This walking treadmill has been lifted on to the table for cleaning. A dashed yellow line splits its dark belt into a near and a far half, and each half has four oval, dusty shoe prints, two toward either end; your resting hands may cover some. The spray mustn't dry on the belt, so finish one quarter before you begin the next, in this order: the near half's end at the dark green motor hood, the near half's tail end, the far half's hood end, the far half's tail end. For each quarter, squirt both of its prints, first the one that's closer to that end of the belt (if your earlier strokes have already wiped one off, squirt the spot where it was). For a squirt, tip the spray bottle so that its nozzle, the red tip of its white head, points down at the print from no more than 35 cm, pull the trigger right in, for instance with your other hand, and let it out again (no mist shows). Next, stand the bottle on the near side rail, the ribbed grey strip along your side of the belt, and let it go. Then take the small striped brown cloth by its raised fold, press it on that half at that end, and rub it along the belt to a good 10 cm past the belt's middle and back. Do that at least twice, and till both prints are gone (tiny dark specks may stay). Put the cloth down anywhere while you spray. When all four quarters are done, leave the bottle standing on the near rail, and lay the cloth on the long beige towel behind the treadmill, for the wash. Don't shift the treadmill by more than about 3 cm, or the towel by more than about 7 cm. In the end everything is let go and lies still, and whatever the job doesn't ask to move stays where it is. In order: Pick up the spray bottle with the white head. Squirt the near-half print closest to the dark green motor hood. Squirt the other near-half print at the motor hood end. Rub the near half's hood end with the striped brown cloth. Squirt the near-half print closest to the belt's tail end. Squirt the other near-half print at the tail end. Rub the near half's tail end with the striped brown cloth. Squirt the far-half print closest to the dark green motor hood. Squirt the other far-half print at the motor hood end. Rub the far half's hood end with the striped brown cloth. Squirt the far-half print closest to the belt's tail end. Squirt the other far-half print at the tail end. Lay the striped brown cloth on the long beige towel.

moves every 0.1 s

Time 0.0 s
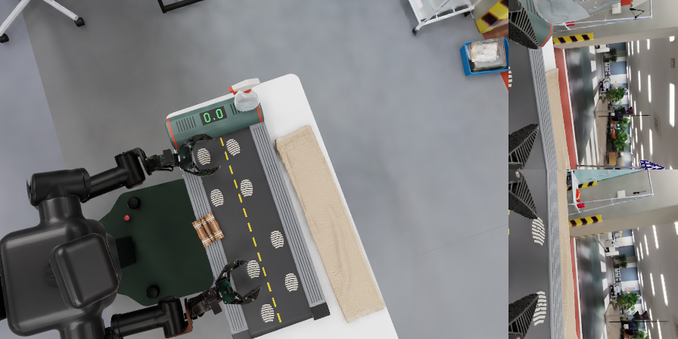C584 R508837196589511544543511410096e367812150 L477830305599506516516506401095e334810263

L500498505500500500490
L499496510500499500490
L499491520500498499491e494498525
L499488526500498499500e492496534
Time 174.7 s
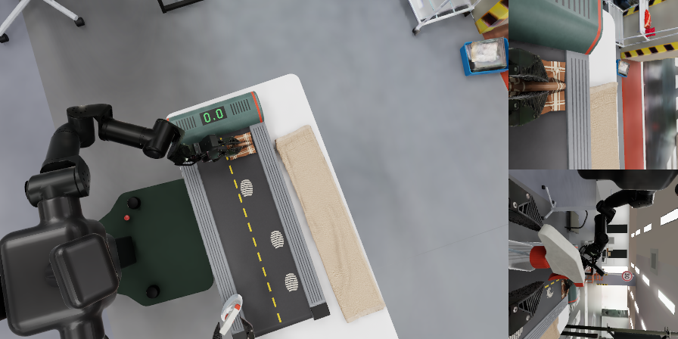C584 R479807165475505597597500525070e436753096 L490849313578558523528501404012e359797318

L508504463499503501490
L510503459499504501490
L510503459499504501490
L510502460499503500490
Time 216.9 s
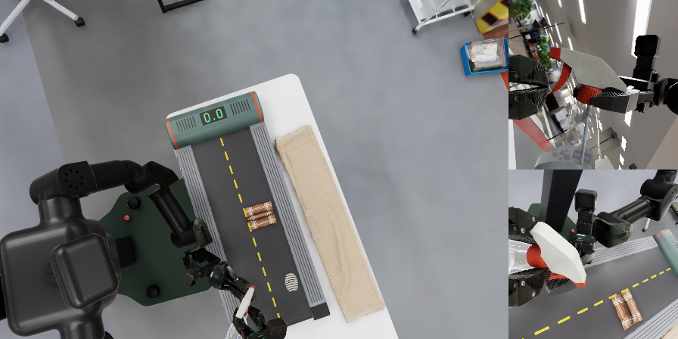C584 R489800173458577549589544507030e445740102 L502808177581466453466539414000e406808278

R502502503e505494505 L501503507500496501500
Re501494502 L501504504
R501501498 L502505503
L502505503
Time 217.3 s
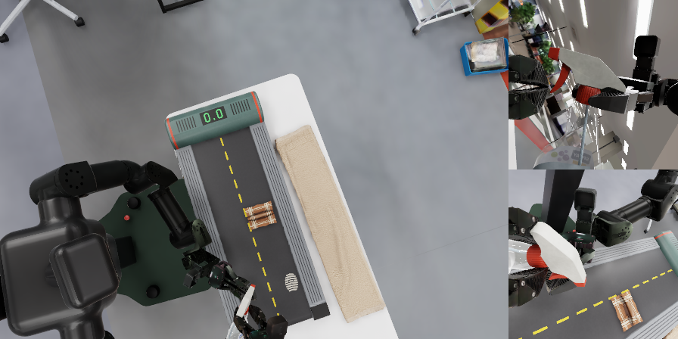C584 R490800174458577548589544508030e446738103 L502808178582466454468539414000e405808278

L501504503
L501504503
L501504502
L501502501
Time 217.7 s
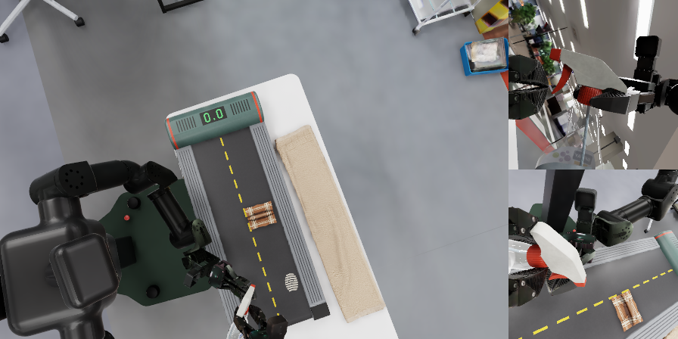C584 R490800174458577548589544508030e446738103 L503809178582466454468539414000e405808278

hold
hold
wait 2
R503508503499500498490
R506516506498501497490
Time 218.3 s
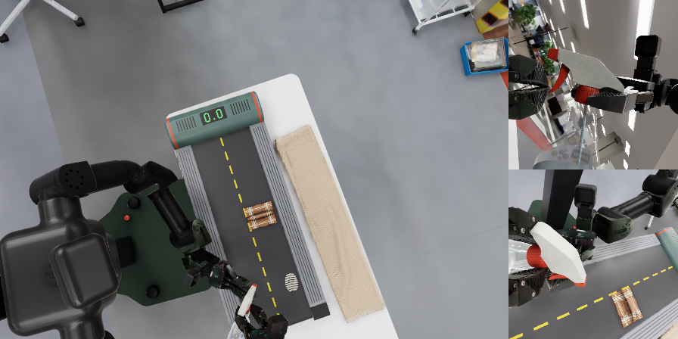C584 R491802174460578548591542507030e446738103 L503809179583467455468539414000e405808278

R504517507
R504515506
R505516505 L499496498
R506518505 L497493496
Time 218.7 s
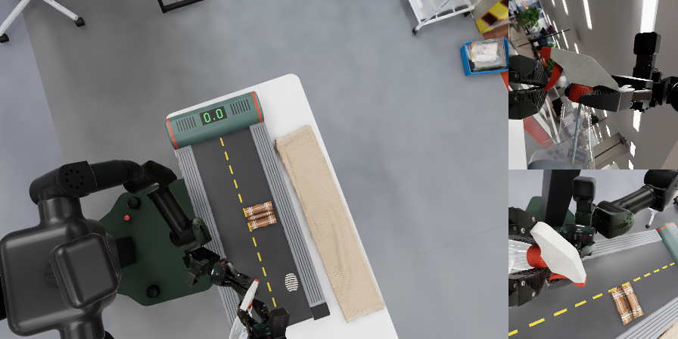C584 R493806177460578548590542507030e448740106 L504812181584469456469540414000e404808278

R506519504 L496490493498502498500
R507520504 L494486491498503497500
R508521504 L493482489497503497500
R509523504 L492479486496504497500
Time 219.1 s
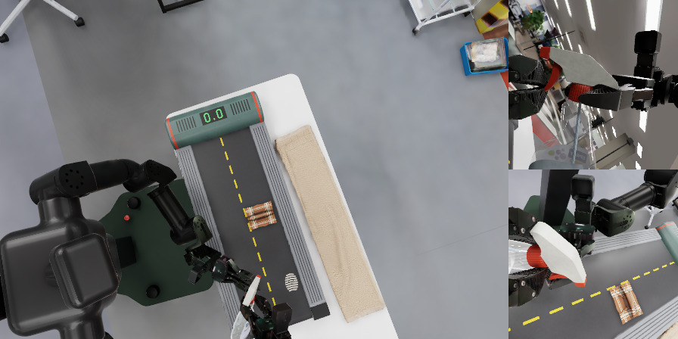C584 R495810180459577548590543508030e451741108 L506816184586472457471542414000e404808279

R509523504 L490476483495505496500
R509522503497501499490 L488473481495505495500
R509521502497501499490 L487469479495506495500
R507518500498501498490 L486467478494506495500
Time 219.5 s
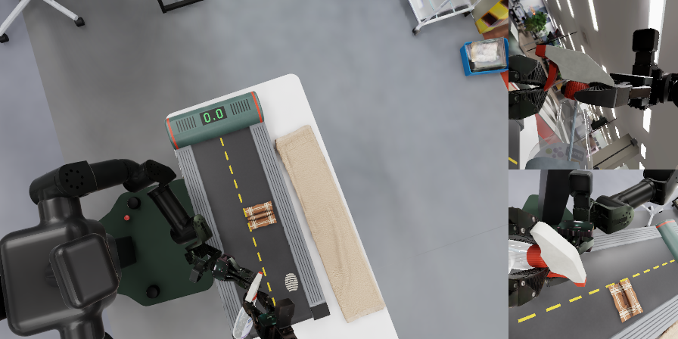C584 R496813182458577548590543509030e453743111 L506818185586473457471542414000e404808279

R507518499498501498490 L486467478494506495500
R507518500497501498490 L487467478494506495500
R508519500497502498490 L487467478494506494500
R508520501497502498490 L487467478494506494500
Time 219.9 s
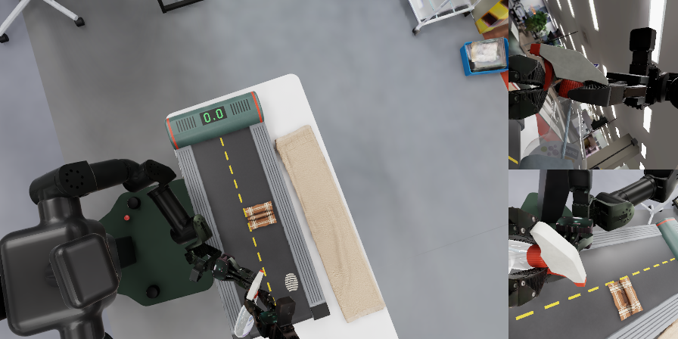C584 R497815183459577549590543508030e454743112 L507819185587473458471542414000e404808279

R507518499497501499490 L487466478494506494500
R507516498498501498490 L486464477494506494500
R505515497498501498490 L485464476494507494500
R505514497497501498490 L485464476494507494500
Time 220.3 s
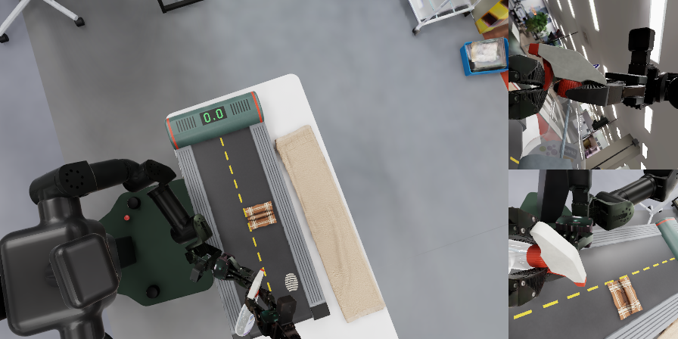C584 R498816183458577549590543509030e454744113 L507819185587474458471543414000e404808279

R505514496497502498490 L485464476494506494500
R505513496497502498490 L485463476494506494500
R505513496497501498490 L485463475494507494500
R505513496497501498490 L485463475493507494500
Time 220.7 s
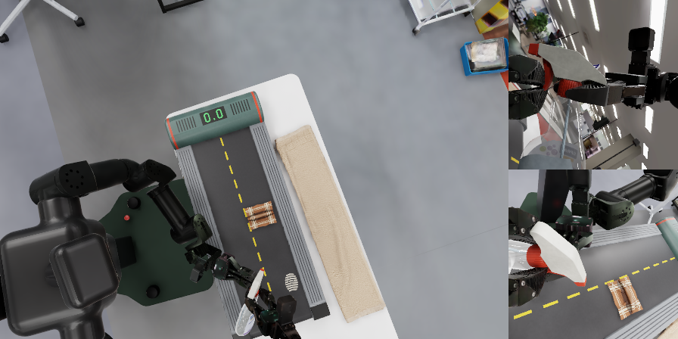C584 R498816184458577549590543509030e454744113 L507819185587474458471543414000e404808279

R505513496497501498490 L485463475493507494500
R505513496497501498490 L485463475493507494500
R505513496497501498490 L485463475493507494500
R505513496497501498490 L485463475494507494500
R505513496497501498490 L485463475494507494500
R505513496497501498490 L485463475493507494500
R503509494497501498490 L487467478493507494500
R500505492497501498490 L489472481494507494500
R495494487497502498490 L488479486494506494500
R490484483497502498490 L489488493495505495500
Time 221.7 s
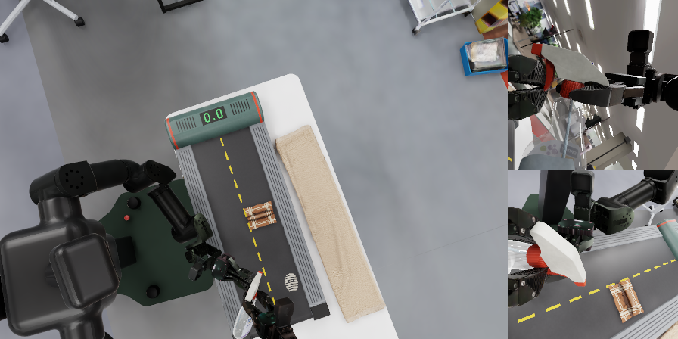C584 R496813182458577548590543508029e453743111 L505817184585470456469541414000e404808279

R491483484 L492494498497503497500
R493483486 L484499502498502498500
R489480489 L478508510
R491484494 L476515521501500502540
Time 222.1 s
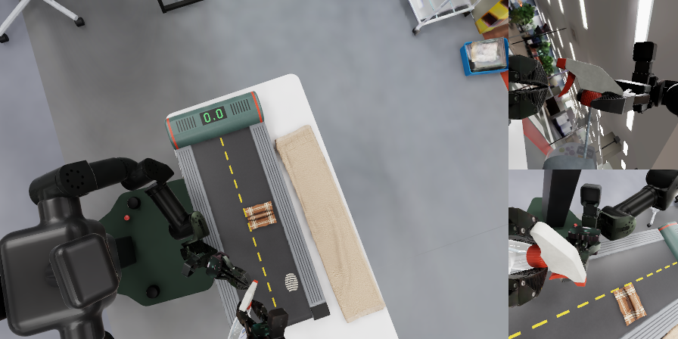C584 R491805176460579547591542506029e447739105 L498816186582465454468538413004e401809282

R495490499501499499490 L477513527501499502540
R496494500 L482510524501499501540
R494497510503499500490 L488507526501499502534
R491499522506499500490 L492503533501499503522
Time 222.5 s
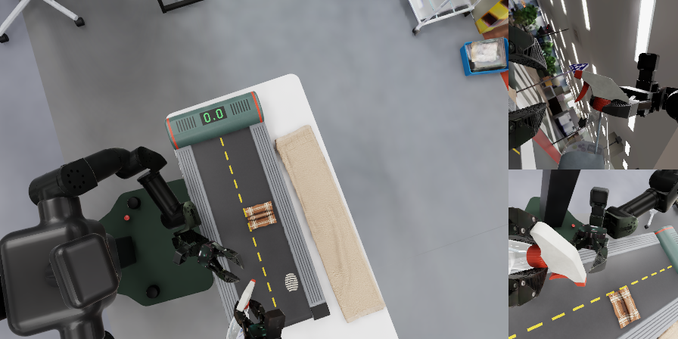C584 R490803177461578548591541507029e446739103 L492818195583466455468538413047e396809291

R490501524506498500490 L495502536501498503512
R488501528506498500490 L495501535501498503500
R487501533507498499490 L495501536501498503500
R486502532507497499490 L495502536501498503500
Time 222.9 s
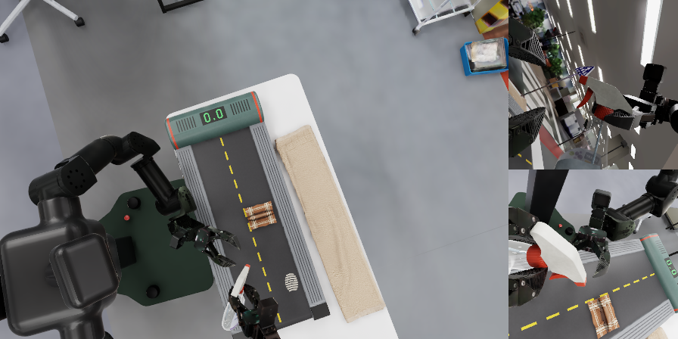C584 R485803191461573556591539514029e447740104 L489817211585470456469538413059e390805304

R486502532507498500490 L495501536501498503500e480492523
R485501533508498500490e504500504 L495501536501499503500e479491523
R485501532507497499490e504500504 L496502537500498503500
R485502530506498499490 L496502537501498503500
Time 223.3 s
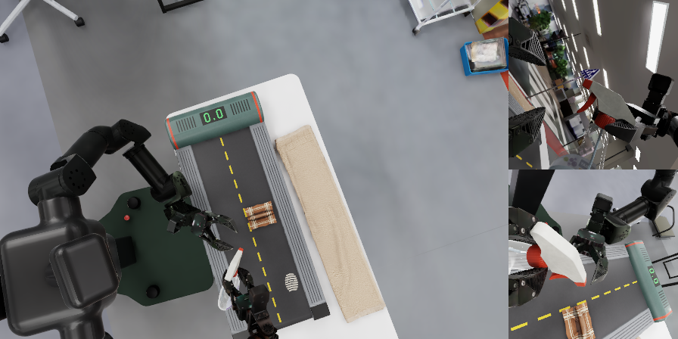C584 R480804204460567562591535520029e449742106 L487817225587473458469537412059e383801313

R484501533508498500490 L495501537501498504500
R484501531508497500490 L495501537501498503500
R484501531507497499490 L495501535501499503500
R484500533507498499490 L495503537501498503500
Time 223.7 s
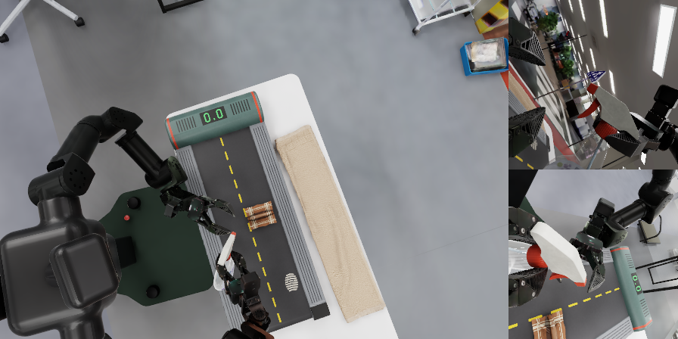C584 R475804218460561568591531526029e451744109 L485816239588477459469536412059e378794321

R483500532507498500490 L495502537501498503500
R483500531508497500490 L495502536501498503500
R483500532508497500490 L496501538501498503500e483485513
R483500532507498500490 L496502536501499503500e483486511
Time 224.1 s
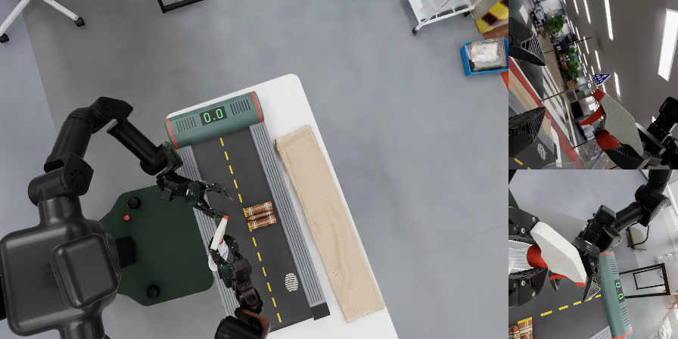C584 R469804231458554573591527532029e454748113 L483815253590480460469535412059e372788328

R483500532508498500490e508504512 L495503538501498503500
R482499532508497499490e508505513 L496503539501498503500
R483501529506497499490 L496504538502498503500
R482499531507498500490 L496504538502498503500
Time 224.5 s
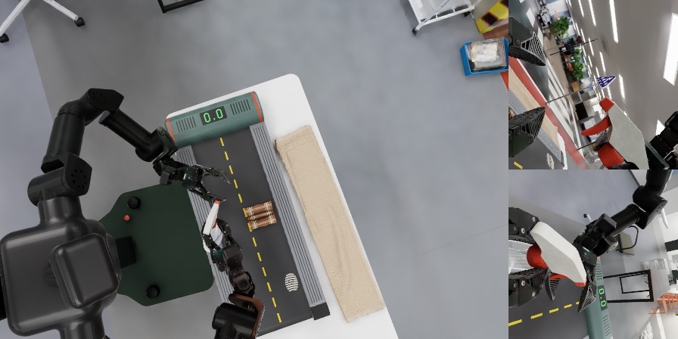C584 R463804244457546578590522537029e457751118 L481815268591483462469534411059e368781332

R482499532508498500490 L495503538501498503500
R482499530508498500490 L496503538501498503500
R483499530508498500490 L496504538502498503500
R483499532508498500490 L496504539502498503500
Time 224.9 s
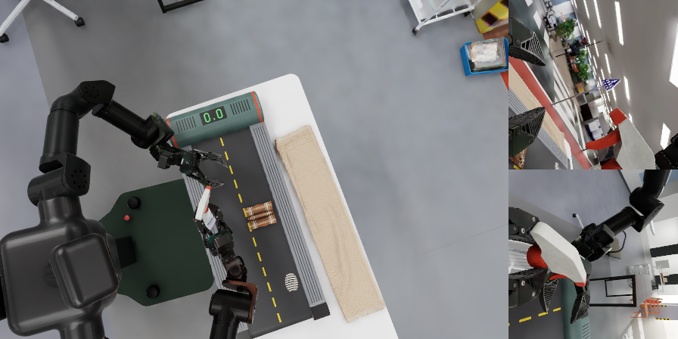C584 R456804257455538581589517541029e460756125 L480814282592486463470533411059e365775335

R483499531508498499490 L496504538501498503500
R482499530508498499490 L496504538501498503500
R482498531508498500490e506510523 L495504539502498504500
R482498531507498500490e506509524 L495504539502498504500
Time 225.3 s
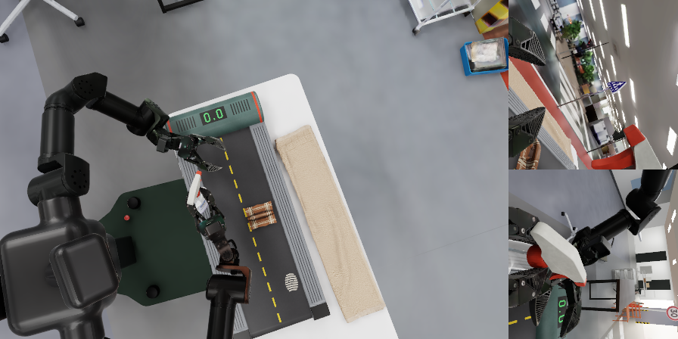C584 R449803270454529584588511545029e462762133 L478814296593489465470533410059e363770337

R483499530507498499490 L495504538501498503500
R482498530508498500490 L495505538501498503500
R482499529507498500490 L494506538502498503500
R484500527507499500490 L494505538502497503500
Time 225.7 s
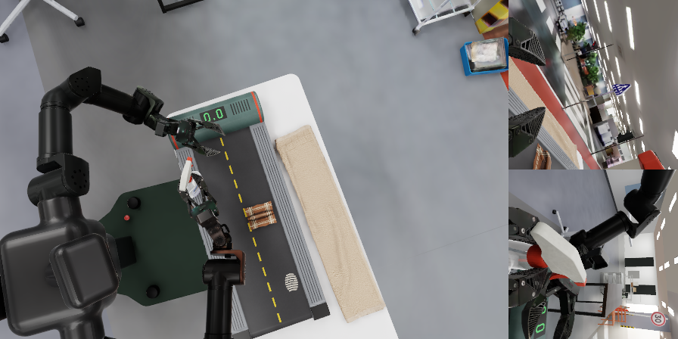C584 R443803281452522585587505548029e463767142 L477814308594492466470532410059e361767338

R487500523506499500490 L495505535501498503500
R489502519505499500490 L496504530501499503500
R492501516504499500490 L497504525502498503500
R494500509 L498503516
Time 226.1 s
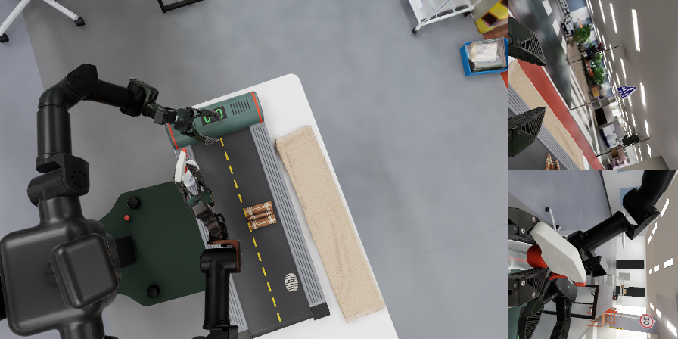C584 R439803289450516585587501550029e462772150 L476815320595495468471532410059e360765339

R497503505 L498503513
R498505504502500500490 L498503514
R497506503 L498503514
R497505502 L498503512500499502500
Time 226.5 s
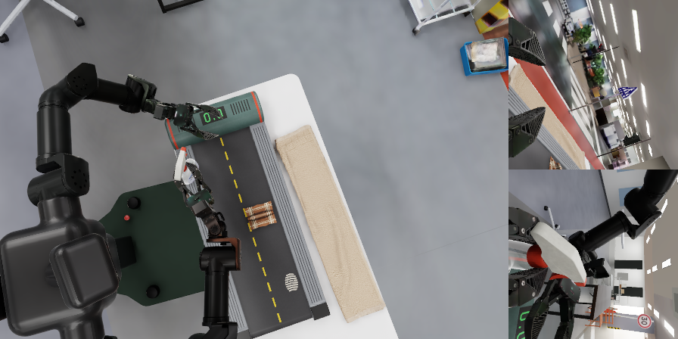C584 R438806290451515586587500550029e462774151 L475815324595495468471532410059e360765339

R498504502 L499503510
R498504502 L498503509
R498506501 L499503509
R498504501 L499503507
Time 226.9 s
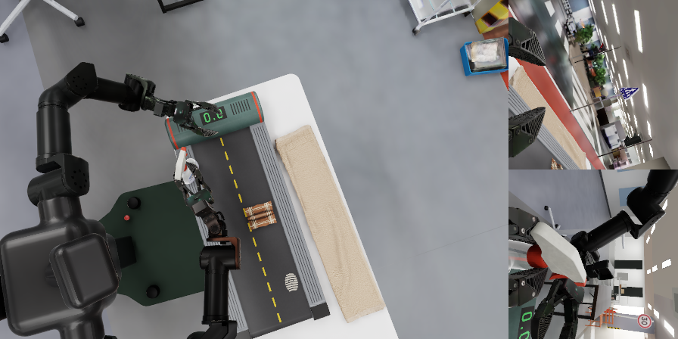C584 R438808291451515586587500550029e461776152 L475815327595496469471531410059e360764339

R499501500505497503540 L499502505
R499498499510495506540 L499502503
R501502500506498504538 L499503503
R501505500501501501520 L499503503
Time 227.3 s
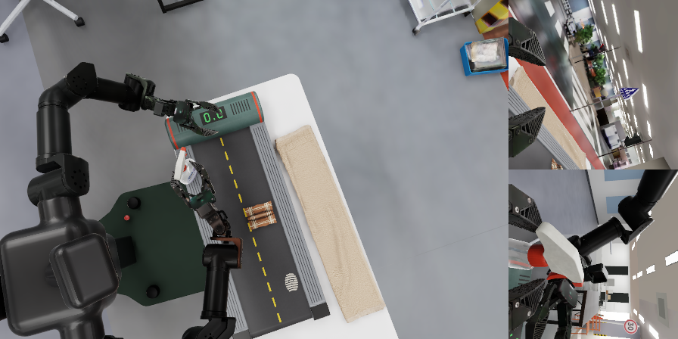C584 R438807290447505584584500554067e459780154 L475815327595496469471532410059e360764339

R500500500500500500507 L499503503
L500502502
L500501502
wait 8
R503500496
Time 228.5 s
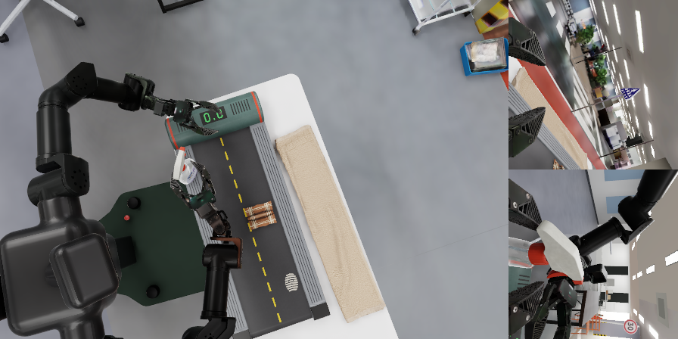C584 R438807290446505584584500554070e459780154 L475815327595497469472532410059e360764339

R505500492
R512499483
R515497477
R519496474501501500490
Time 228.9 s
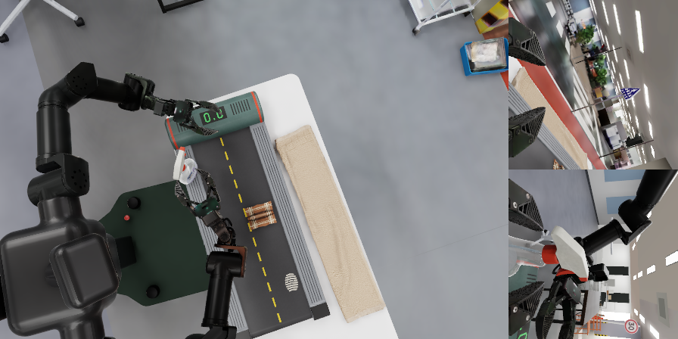C584 R443808283446505584584500554070e459779148 L475815327595497469472532410059e360764339

R518495473501501500490
R519499475499503500492
R519502478498506500500
R518506484497511501500
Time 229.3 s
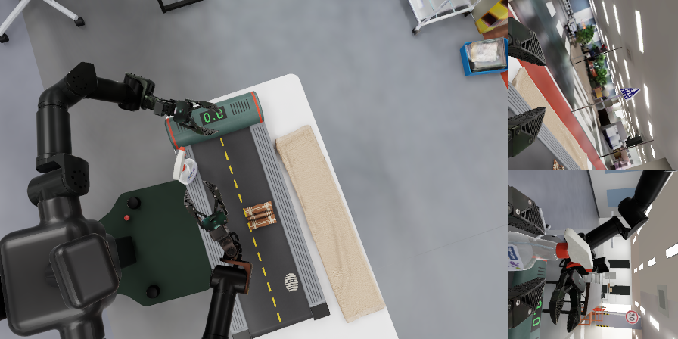C584 R450808274450506587587501550061e458777140 L475815327595497469472532410059e360764339

R516510488495514502500
R512513490494515503500
R513513491494517503500
R513514491494517503500
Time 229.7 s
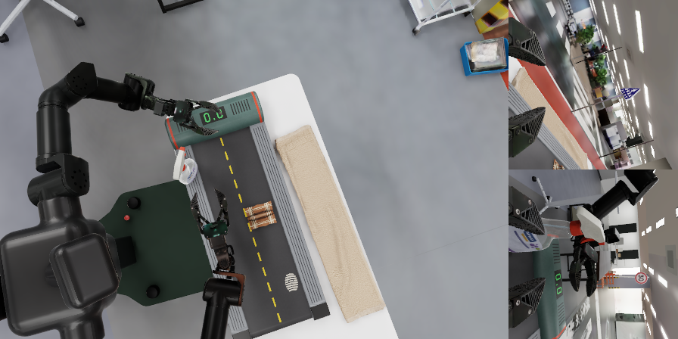C584 R459813269476514596597508523061e455775129 L475815327595497469472532410059e360764339

R512513490494517503500
R513512490494517503500e496493485
R512512491494516503500e497494488
R513512491494516502500
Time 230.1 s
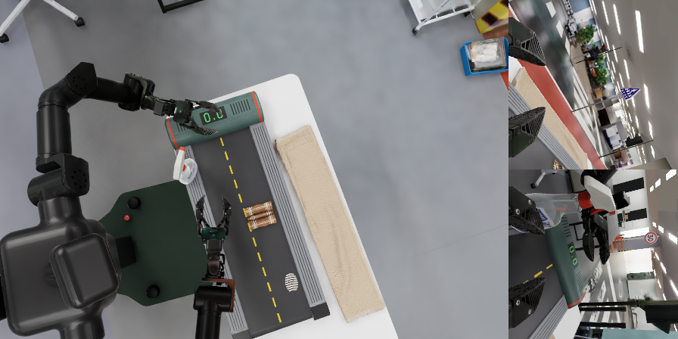C584 R467819265501522598599512496061e453773123 L475815327595497469472532410059e360764339

R514511491494517502500
R513512490494517503500
R512511490494517503500
R513511490494517503500
